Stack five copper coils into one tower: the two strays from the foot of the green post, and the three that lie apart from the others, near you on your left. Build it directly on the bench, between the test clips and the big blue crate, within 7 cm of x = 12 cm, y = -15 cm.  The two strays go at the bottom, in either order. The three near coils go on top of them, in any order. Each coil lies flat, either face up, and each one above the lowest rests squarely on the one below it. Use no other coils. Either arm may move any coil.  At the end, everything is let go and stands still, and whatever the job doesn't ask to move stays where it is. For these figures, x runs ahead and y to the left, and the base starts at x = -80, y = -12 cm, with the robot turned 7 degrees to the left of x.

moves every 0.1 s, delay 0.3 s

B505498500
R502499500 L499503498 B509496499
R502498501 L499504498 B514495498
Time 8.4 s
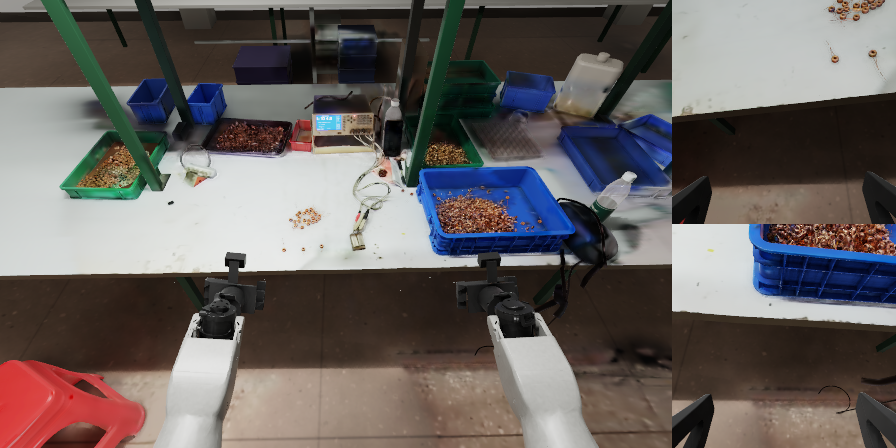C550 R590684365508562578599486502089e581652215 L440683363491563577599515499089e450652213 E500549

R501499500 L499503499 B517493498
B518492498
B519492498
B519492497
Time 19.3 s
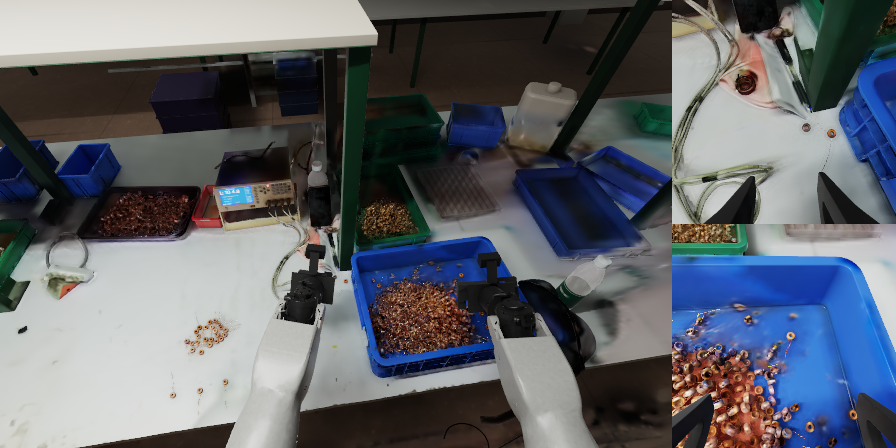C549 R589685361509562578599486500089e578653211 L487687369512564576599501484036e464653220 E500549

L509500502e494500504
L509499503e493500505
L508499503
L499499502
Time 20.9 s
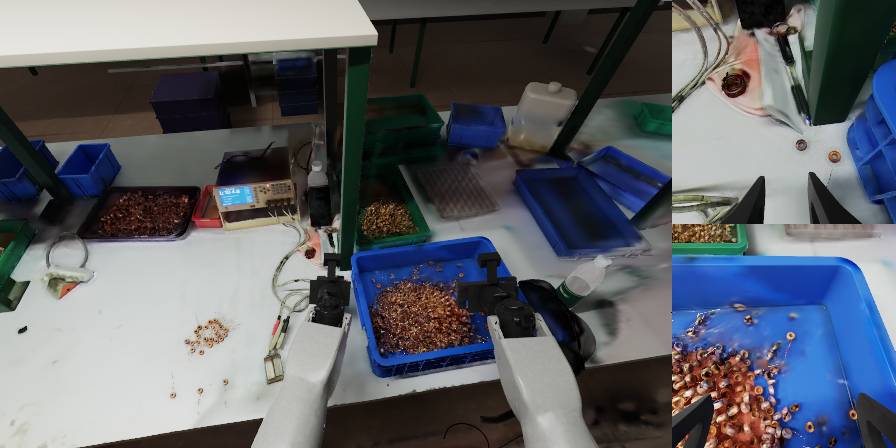C549 R589685361509562578599486500089e578653211 L496702376500557582600505497025e471652228 E500549

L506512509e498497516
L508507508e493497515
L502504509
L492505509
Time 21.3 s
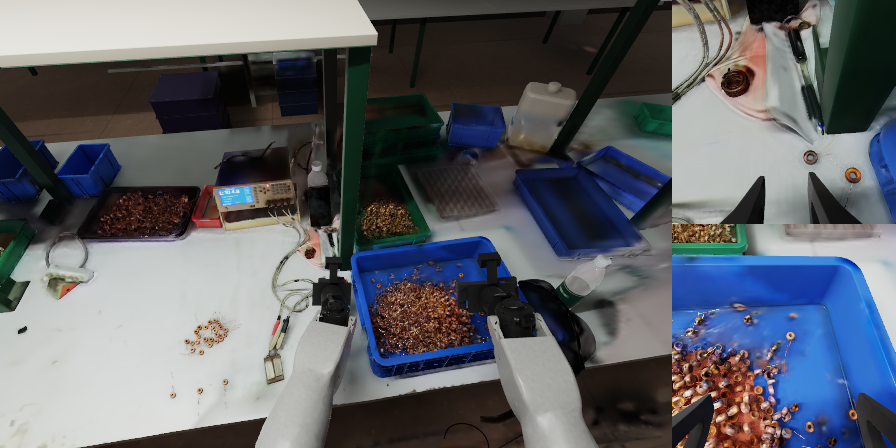C549 R589685361509562578599486500089e578653211 L495710381492553584600509504025e472650234 E500549

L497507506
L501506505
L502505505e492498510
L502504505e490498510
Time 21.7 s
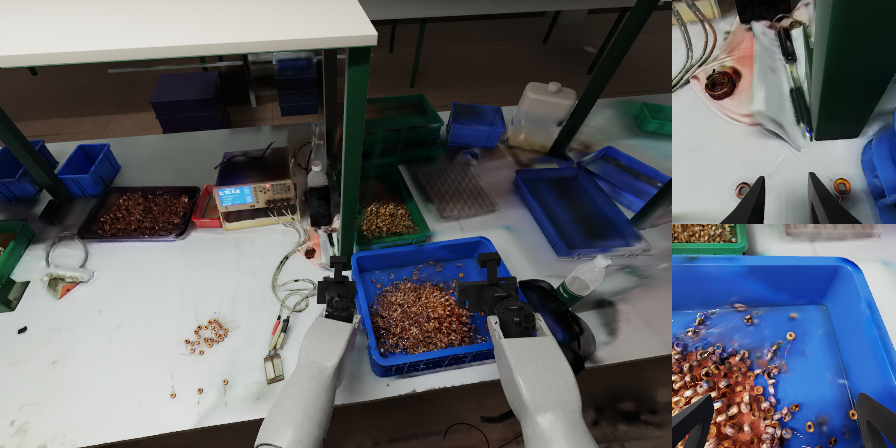C549 R589685361509562578599486500089e578653211 L497712384492553585600509504025e472649239 E500549

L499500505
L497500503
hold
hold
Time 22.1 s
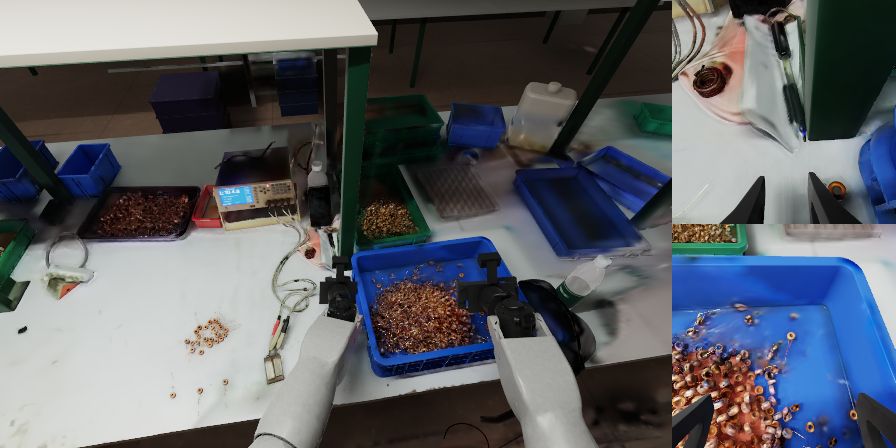C549 R589685361509562578599486500089e578653211 L498714385492553585600509504025e470649242 E500549

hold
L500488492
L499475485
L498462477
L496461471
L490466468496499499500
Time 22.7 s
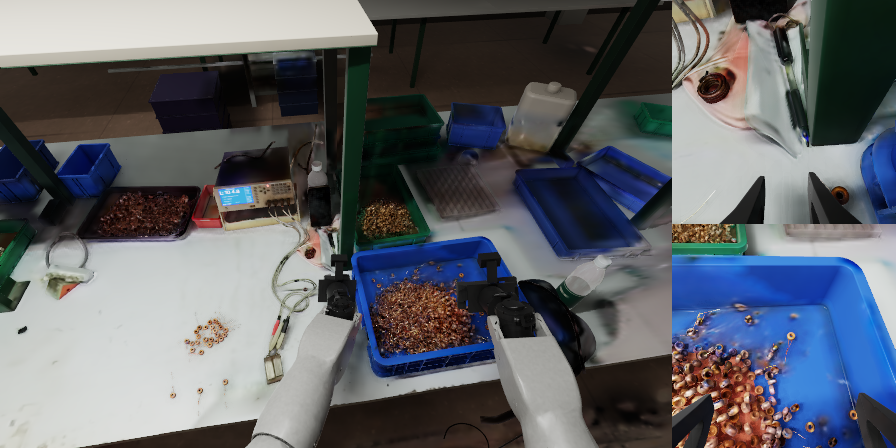C549 R589685361509562578599486500089e578653211 L498708384493552585600508503025e468649238 E500549

L484472468492498498500e484505472
L477479471490497497500e485504478
L474483474489497498500
L480489482492497499500
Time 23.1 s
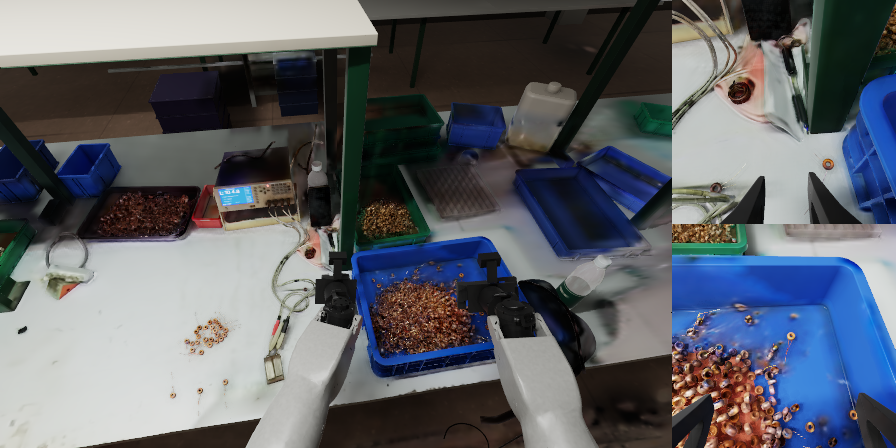C549 R589685361509562578599486500089e578653211 L495695372493558581600506504025e464652227 E500549

L486491482492499498500
L486494478489499497500
L481497477487498497500
L481497480487498497500e493500498
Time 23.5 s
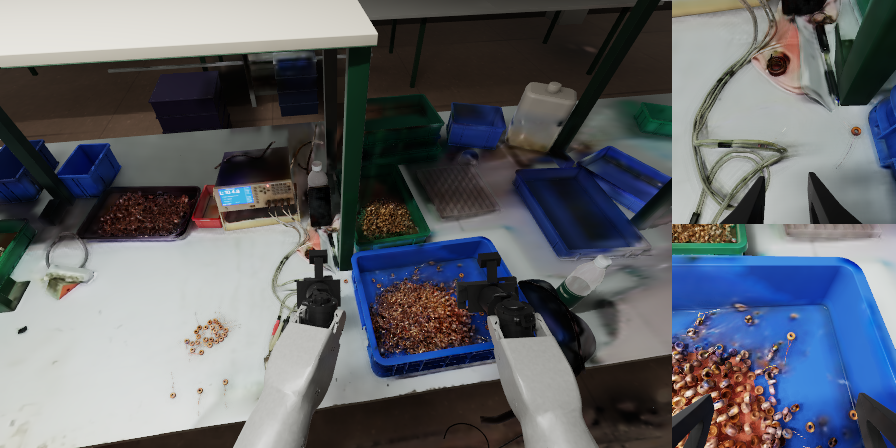C549 R589685361509562578599486500089e578653211 L486689364492568572600505506025e461653220 E500549

L487498481487499496500e466499507
L487498483488500496500
L473499485487499499500e429491520
L466499483485498499500e428487522
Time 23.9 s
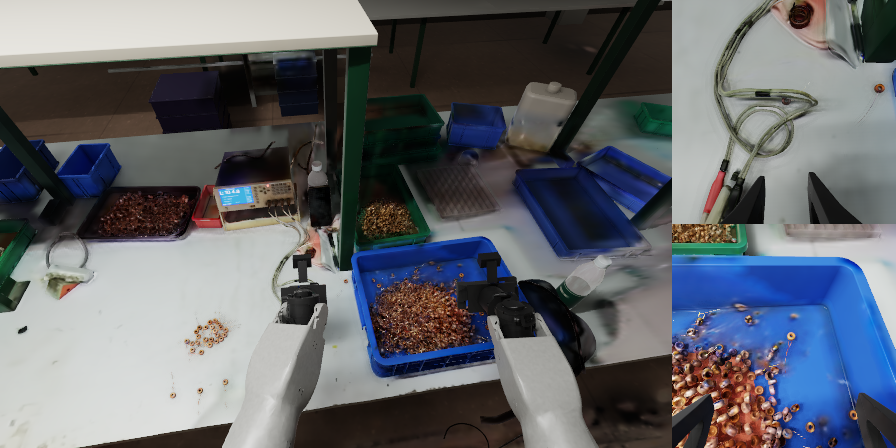C549 R589685361509562578599486500089e578653211 L481690355495582557600499509025e455653219 E500549

L468498481484499499500e441477514
L470499480486500497500e453468507
L477496488490499501500
R500496500 L479496490492499501500
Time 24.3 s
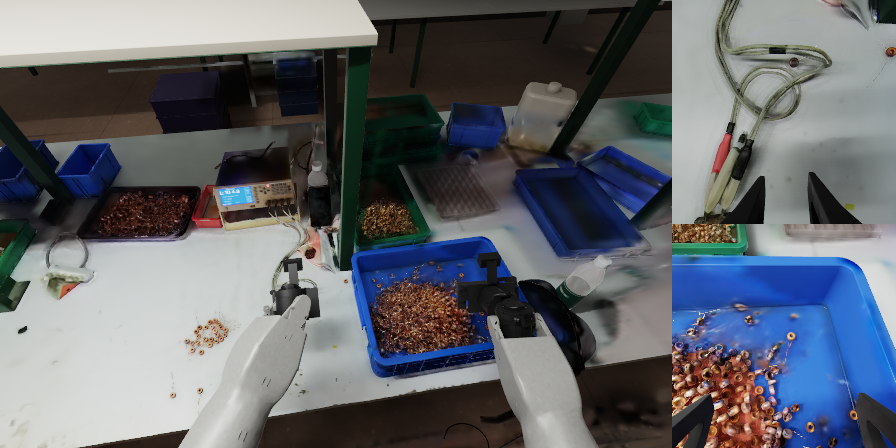C549 R589685362509562578599486500089e578651211 L474691348499590543599496510025e438649224 E500549

R500497501 L494494492492499500500
L494494488490500499500
L483494487490500497500
R498501501 L482492492492498500500
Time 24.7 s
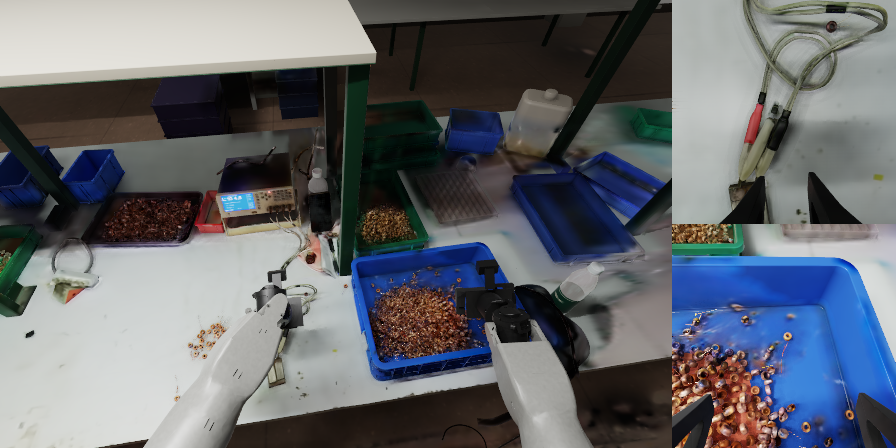C549 R593693359508562578599486501089e582653209 L469701340499595532599497513025e432648222 E500549

R499502500 L478492493491498502500
R499503500 L486494486488499499500
R500504499 L486494482486499497500
R500504499 L472493485486497500500e402412570
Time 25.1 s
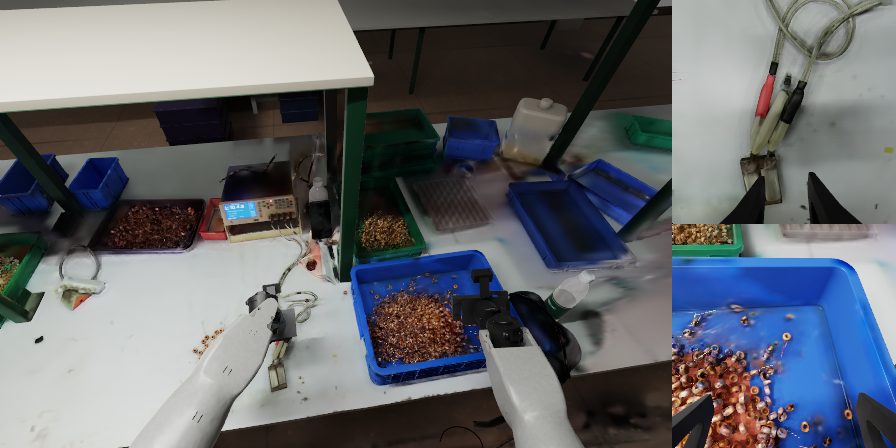C549 R594701361508562578599486502089e583651211 L465710336501598518599496516025e428644225 E500549

R500503499e500498500 L470491488486497501500e403416573
R500507500 L473490491489497501500e415425567
R501511499 L463491487486496501500e427430556
R500508498 L454495482485495501500e438437546
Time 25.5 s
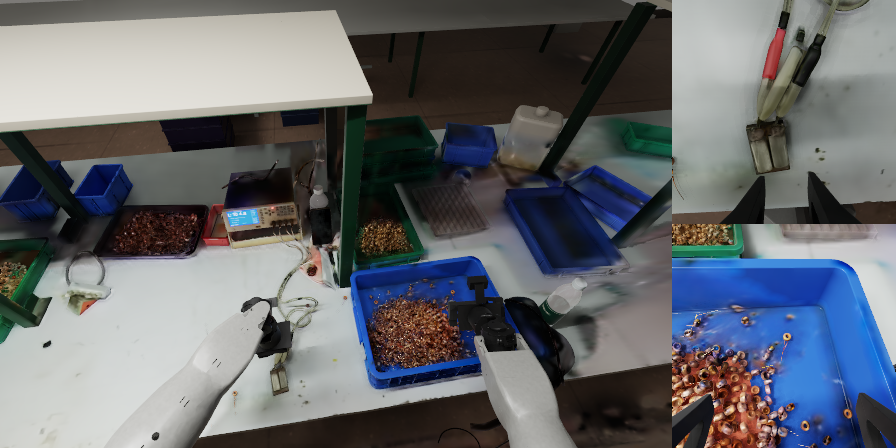C549 R590707362509562578599486500089e576653213 L460720332507600504599493513025e411639235 E500549

R500502500 L449496483485494502500e448444536
L453497487488494502500e460453529
L462496492491495502500e471463522
L473495498494497501500e481474517
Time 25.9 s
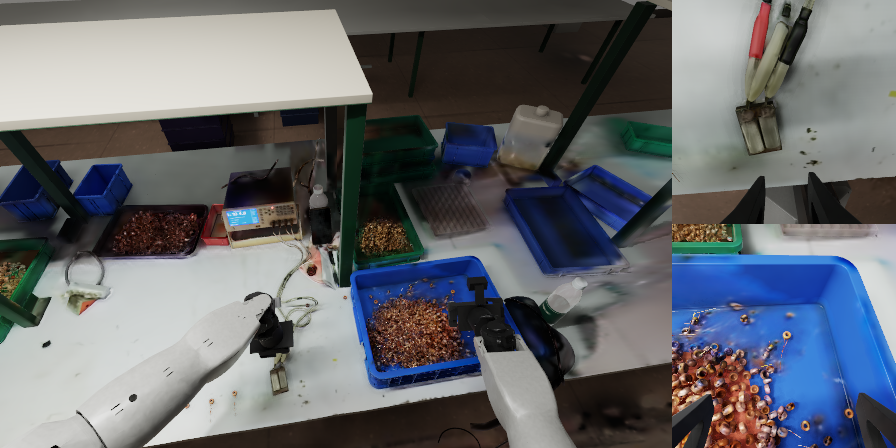C549 R590710361509563577599486500089e576653213 L461718329510599495599491513025e399628246 E500549

L483494504497499500500
L491496504497499499500
L497500496496500499500e495489510
L498502494497501499500e495487512
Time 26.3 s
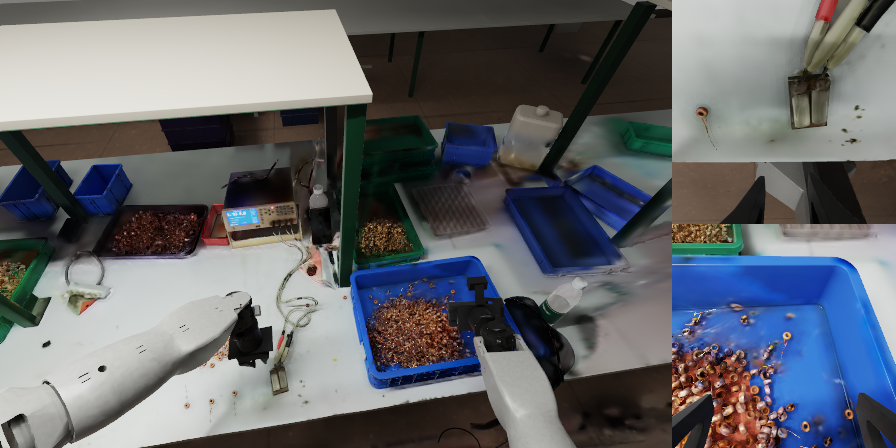C549 R590709361509562578599486500089e576653213 L447717325508598483598495519025e389615254 E500549

L497499501
L495494511
L497497507
hold
